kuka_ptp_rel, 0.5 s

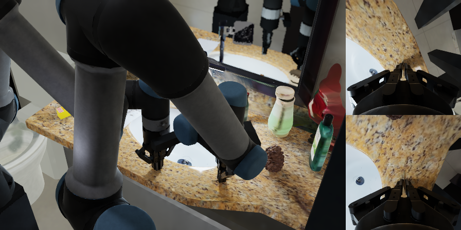R joints -199 -79 137 -148 -90 29, 410 -250 20, 0 0 -100, -74 -67 0, 7. L joints -239 -73 127 -145 -90 56, 347 -70 20, 0 0 -100, -90 43 0, 7. Camera -305 -554 852, 65 43 -62, 55 -83 0

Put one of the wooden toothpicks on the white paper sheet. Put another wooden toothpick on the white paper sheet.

R: PTP_REL {A1 -0.02, A2 0.01, A3 0.05, A4 -0.13, A5 0.00, A6 -0.02}
L: PTP_REL {A1 0.01, A2 -0.07, A3 -0.09, A4 0.15, A5 0.00, A6 0.01}
L: GRIP(6.7)
